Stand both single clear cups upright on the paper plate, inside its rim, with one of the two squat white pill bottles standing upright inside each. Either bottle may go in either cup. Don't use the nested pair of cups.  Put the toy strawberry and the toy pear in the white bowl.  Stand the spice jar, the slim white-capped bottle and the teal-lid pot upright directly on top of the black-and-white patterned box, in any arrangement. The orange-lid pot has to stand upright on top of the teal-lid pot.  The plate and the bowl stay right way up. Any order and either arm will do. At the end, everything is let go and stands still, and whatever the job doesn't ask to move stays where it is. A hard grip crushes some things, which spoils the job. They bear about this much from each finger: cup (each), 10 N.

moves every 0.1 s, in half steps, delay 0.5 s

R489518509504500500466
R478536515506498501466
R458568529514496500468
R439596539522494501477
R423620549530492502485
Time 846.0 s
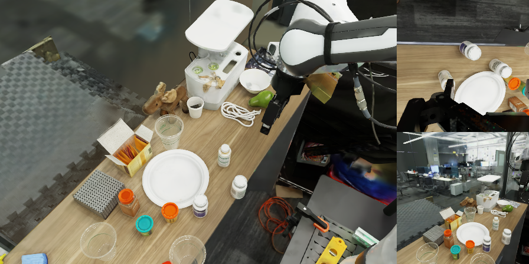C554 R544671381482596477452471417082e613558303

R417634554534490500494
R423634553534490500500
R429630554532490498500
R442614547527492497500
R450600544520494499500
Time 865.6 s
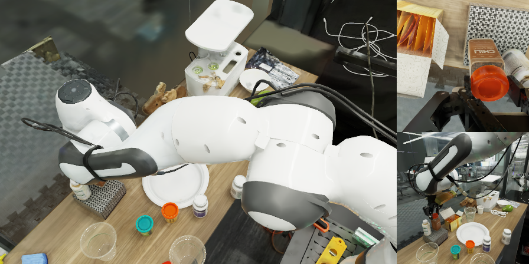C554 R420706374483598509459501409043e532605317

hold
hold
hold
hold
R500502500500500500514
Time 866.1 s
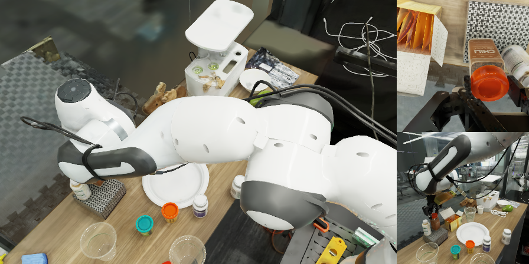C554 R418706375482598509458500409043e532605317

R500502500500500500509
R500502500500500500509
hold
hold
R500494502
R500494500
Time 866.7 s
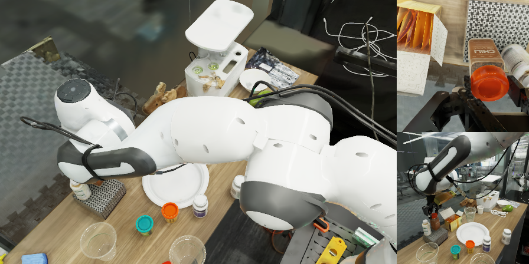C554 R418706375482598509458500409048e532606317

hold
hold
hold
hold
R513474494
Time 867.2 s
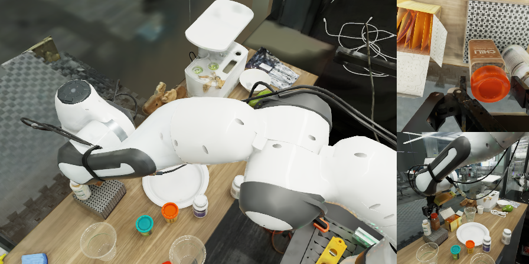C554 R418706375482598509458500409053e532606317

R522450489
R555438461498500498500
R591434431497500494500
R625468401494500485518
R648500381492500481518
R662536377493500477516
R668558380495500475508
R663570389497498475500
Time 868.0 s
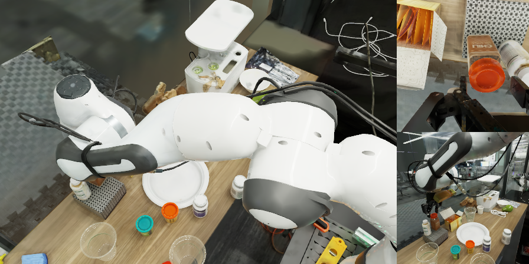C554 R420700373481598508458499409053e534600315

R654574398497498477500
R627572421498498484500
R604572440500500488500
R573560463501500494500
R549550480
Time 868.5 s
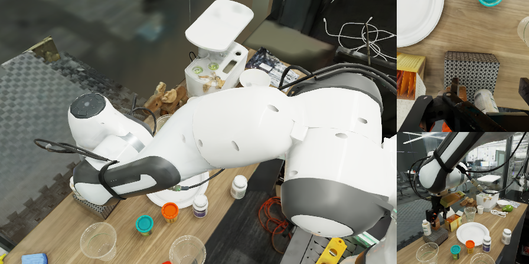C554 R441706351492600501458498409071e542587308

R530528490
R519514496
R512506498
R512502498
R512502498
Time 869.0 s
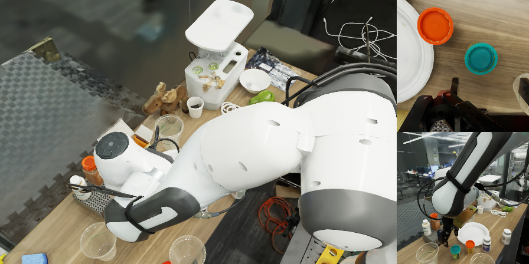C554 R456720340500600499458499409071e544584304

R510502497
R508500497
R506498497
R504496497
R502494496
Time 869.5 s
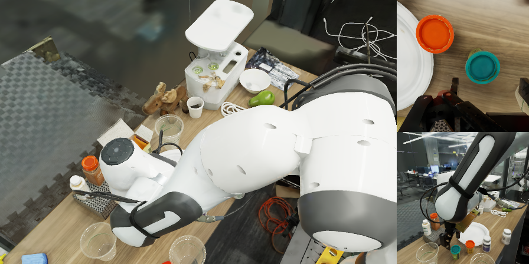C554 R458722340500600500458500409071e543584303

R500494496
R500494498
hold
hold
hold
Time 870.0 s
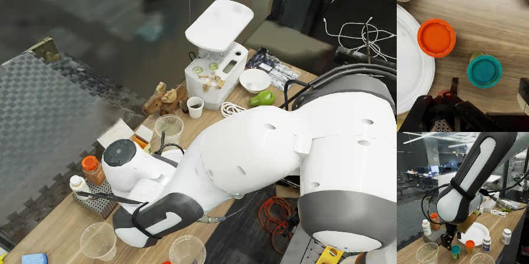C554 R458723340500600500458500409071e543584303

hold
hold
R500522500
R502544500
R500562500
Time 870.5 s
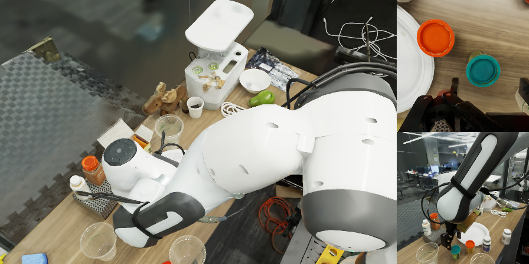C554 R459722339500600500458500409071e543584303

R498574504
R493568507
R491558509
R487538510
R483524510
R481514510
R481512510
R483512510
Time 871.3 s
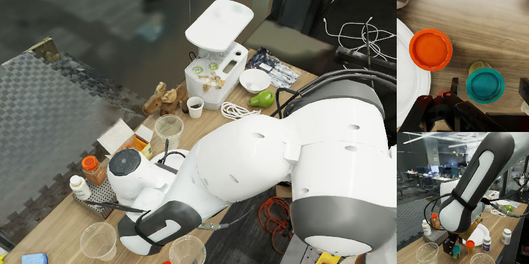C554 R461732338501600500457501410071e541587303

R483514508
R485514508
R489512507
R494508503
R498502502
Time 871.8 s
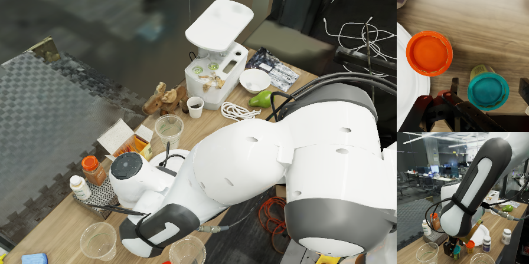C554 R460733338500600500457500410071e539589304

R500498498
R500496498
R502496498
R502496498
R502496498
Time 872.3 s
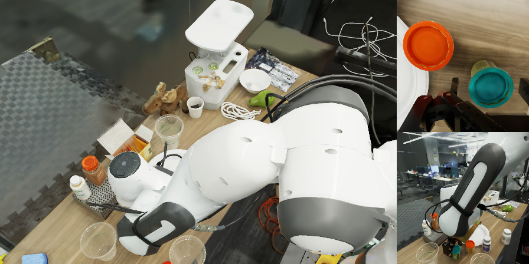C554 R459735340500600500458500409071e538591305

R502496498
R502496498
R502496498
R502496498
R502496498
R502496498
R504496499
R504498499
R504498499
R504500499
R506500499
R506500499500500498460
R504500499500500498460
R502500500500500498460
R502498500500500498460
R502498502500500498460
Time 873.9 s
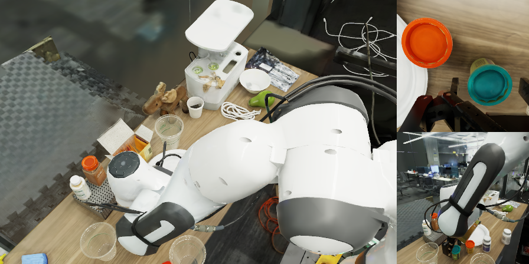C554 R458734339500600500458500409070e538591305

R502500502500500498460
R502500502500500498460
R502500502500500498460
hold
hold
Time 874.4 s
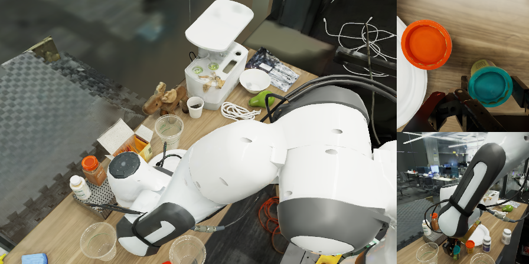C554 R458734339500600500458500409050e538590305

hold
hold
R500474500
R502446500
R475408519500506500490
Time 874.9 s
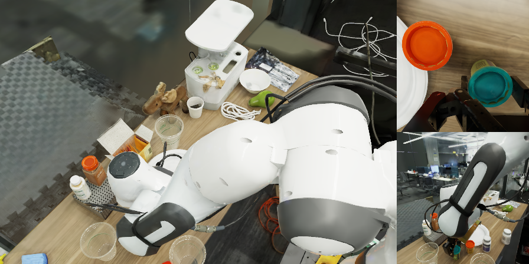C554 R459734339500600500458500409050e538590304

R449380536500510502490
R412386562502518502490
R383406580502522502490
R372444587502522500490
R370480591502520498490
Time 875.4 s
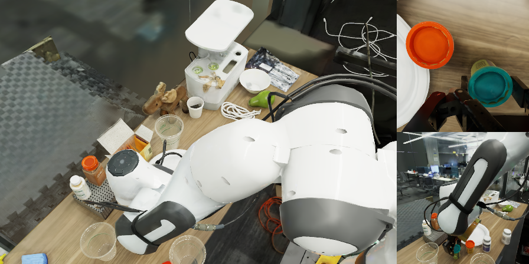C554 R459730340501600499458500409050e540589304

R378516586504516499490
R387540579504512499490
R410562557504506499490
R428572541
R448568526
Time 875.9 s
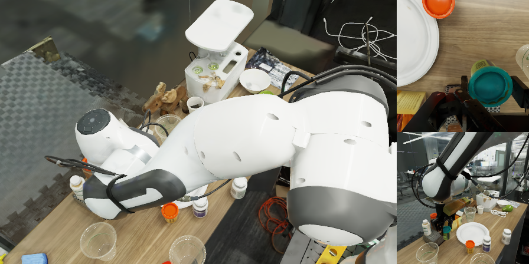C554 R441708352500600498446498416050e539591307

R462558515
R471538508
R475524505
R477514505
R481512504496504503490
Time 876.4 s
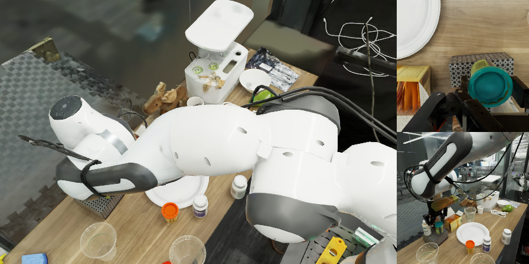C554 R431714360501600501444501417050e532603312

R483514504496504503490
R485516504
R487516504
R490512503
R492508499
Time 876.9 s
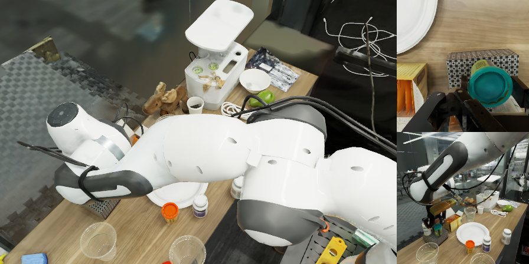C554 R429717361502600502444502417050e530608313

R494502497
R497502496
hold
hold
hold
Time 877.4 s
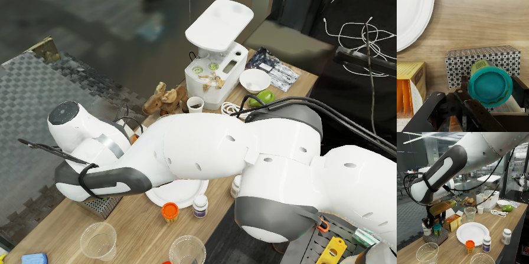C554 R427719362501600500443500418050e529610314

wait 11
R502500498500500500514
R502500500500500500510
R504500500500500500510
R502500500502500500505
R501496504
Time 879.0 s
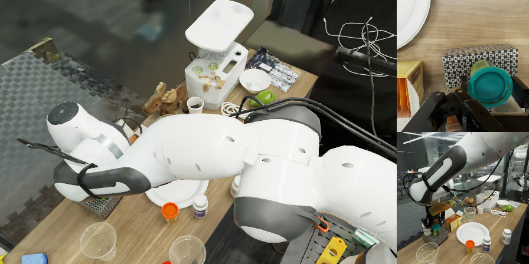C554 R427719362500600499443500418050e529611315

R499494506
R499494508
R499494508
R499494506
R500494502
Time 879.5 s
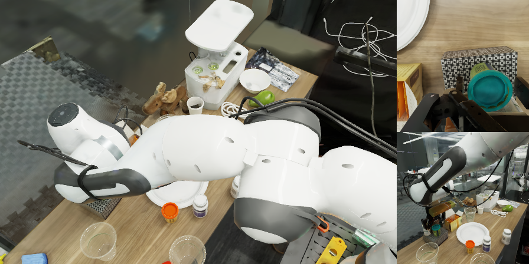C554 R427720361501600499443500418060e529611314

R500496500
R506474497
R513452496
R546432488
R579420480
R623444469498498498510
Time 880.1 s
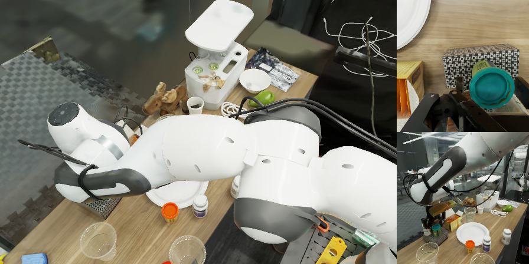C554 R427719362500600500442500418060e530609314

R654474461498496498510
R675508453499496496509
R686528449500496496500
R680538450500494498500
R669538451500494498500
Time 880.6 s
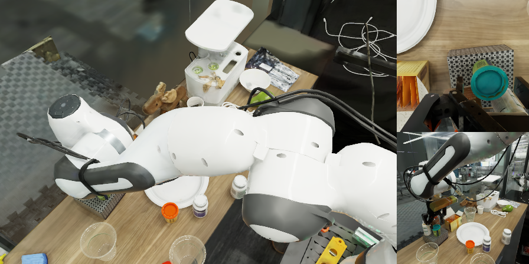C554 R432710361499600500441500419062e534600311

R642534457500494500500
R617530466500494500500
R578526475500494502500
R546524484500494502500
R518514488500494502500
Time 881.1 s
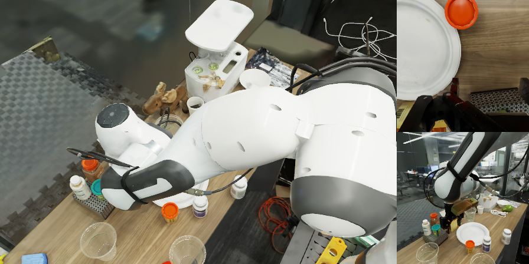C554 R464716353501600500441500420071e546583307

R501504490
R491496493
R487494494
R487494494
R489494495
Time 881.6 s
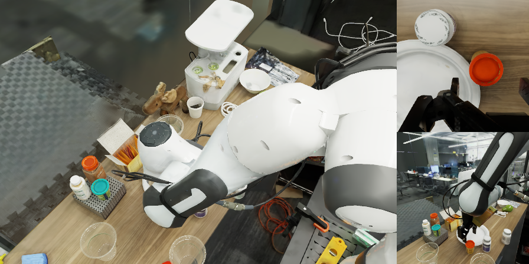C554 R478722350502600501441502419071e551578306

R488494497
R492496499
R494498501
R496500503
R498502504
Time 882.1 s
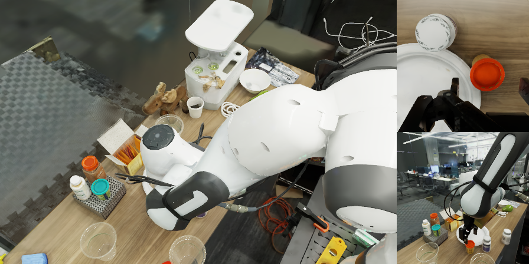C554 R478722349501600501442501418071e551577306

hold
hold
hold
hold
hold
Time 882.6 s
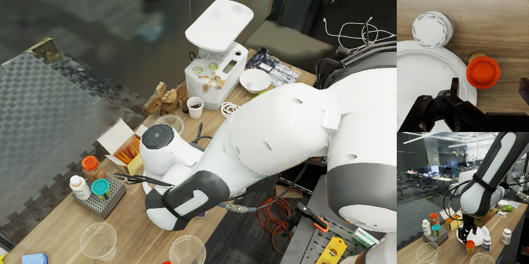C554 R477722349500600500443500418071e551577306

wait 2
R500524500
R500546500
R500562502
R497570506
R497562508
R495550507
R493530507
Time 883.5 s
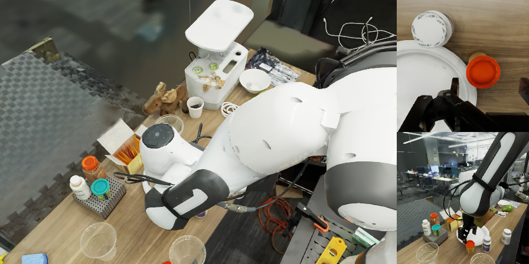C554 R477723349500600499443500418071e550578307

R491516507
R491506505
R493502505
R496502503
R498502504
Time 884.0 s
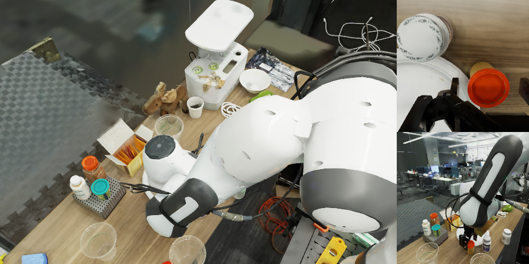C554 R478733349501600499443500418071e545583308

R498504504
R500504502
R500502502
hold
hold
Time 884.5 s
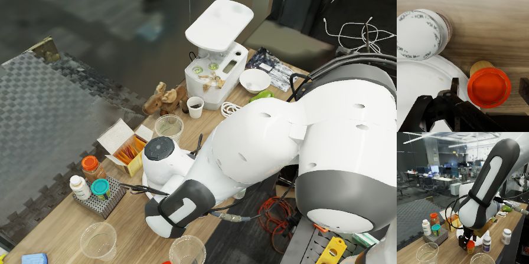C554 R477734349501600500443500418071e544584308

hold
hold
R500500500500500500460
R500500500500500500460
R500500500500500500460
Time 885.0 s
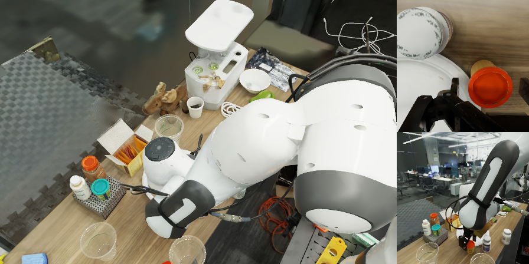C554 R477734349500600500443500418071e544584308

R500500500500500500460
R500500500500500500460
R500500500500500500460
R500500500500500500460
R500500500500500500460
hold
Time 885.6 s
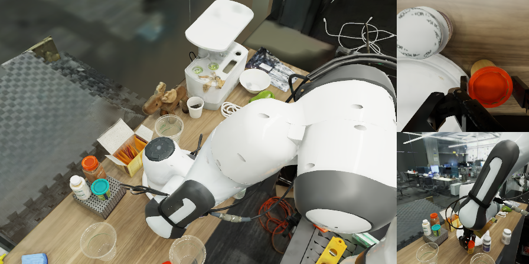C554 R477734349500600500443500418051e544584308

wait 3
R504474499
R506448497
R486404502500498500490
R467364506500496498490
R428346513499490496490
R397346519499488496490
R371370528501486494490
R358396537503486492490
